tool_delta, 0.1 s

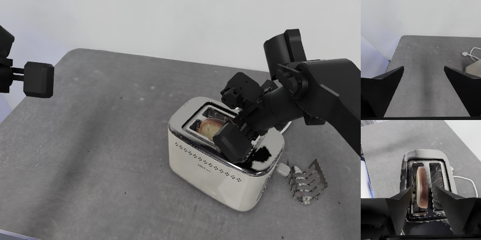R 104 421 376, -43 81 39, 62 -4 78, 51. L -316 348 451, 12 64 76, 99 1 -16, 86. Camera 630, 0 72 69, 100 0 0

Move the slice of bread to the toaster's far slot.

R503498512502500499499 L500500500
